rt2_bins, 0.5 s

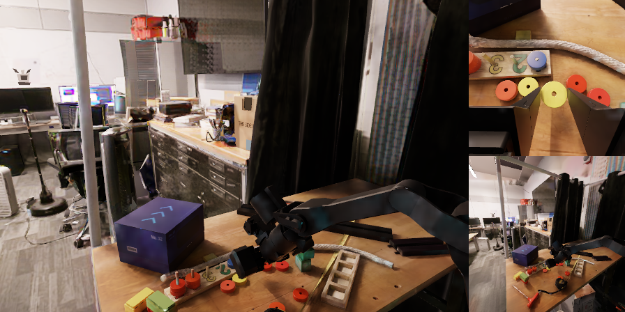R 485 -10 52, 63 -13 -77, -19 -98 0, 33. Camera 51 462 506, 71 -65 -27, -68 -73 -2

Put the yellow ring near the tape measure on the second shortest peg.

0 179 168 134 129 127 154 174
